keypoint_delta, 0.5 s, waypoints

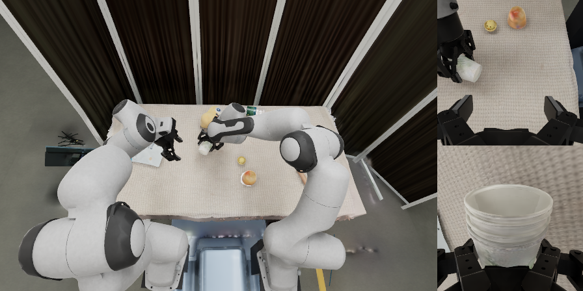R -44 1059 635, -47 88 -9, 86 42 -30, 61. L -149 873 503, 51 86 0, 0 0 -100, 85. Camera 1134, 2 86 52, 100 -3 0

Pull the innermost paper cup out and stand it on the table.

R547519495465441443429481551 L499578552584421507578419507
